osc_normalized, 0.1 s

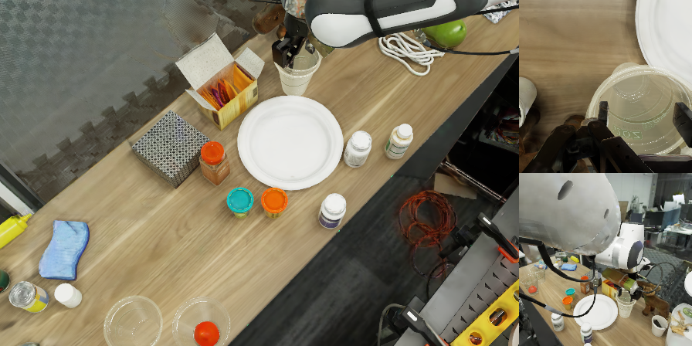R 692 -104 107, 0 0 -100, 0 100 0, 58. Camera 289 415 989, 29 -29 -91, -71 -71 0

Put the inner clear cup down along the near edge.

[-0.002, 0.001, 0.019, 0.000, 0.000, 0.000, -0.44]
